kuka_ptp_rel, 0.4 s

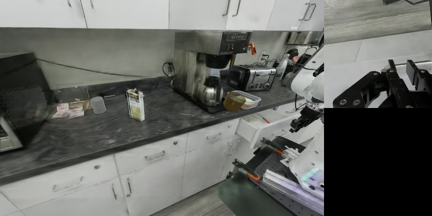R joints -86 20 22 -155 51 179 -99, 359 143 122, 4 16 -99, -94 33 2, 24. Camera -636 45 619, 47 74 -48, 84 -54 -1

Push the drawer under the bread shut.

PTP_REL {A1 -7.59, A2 10.51, A3 6.89, A4 2.85, A5 0.40, A6 8.69, A7 -3.86}
GRIP(23.5)
